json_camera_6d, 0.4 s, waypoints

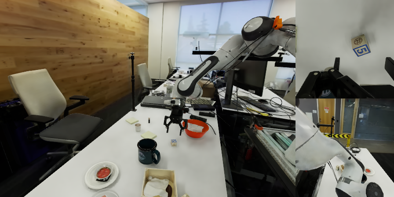R 160 216 877, -17 98 -12, 91 11 -39, 76. Camera 564, 1 -94 -33
{"arm": {"position": [0.160, 0.216, 0.877], "rotation": [0.366, 0.180, 0.913, 0.915, 0.111, -0.388], "gripper": 0.076}}

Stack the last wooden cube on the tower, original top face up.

{"arm": {"position": [0.162, 0.208, 0.862], "rotation": [0.691, 0.023, 0.722, 0.700, 0.227, -0.677], "gripper": 0.076}}
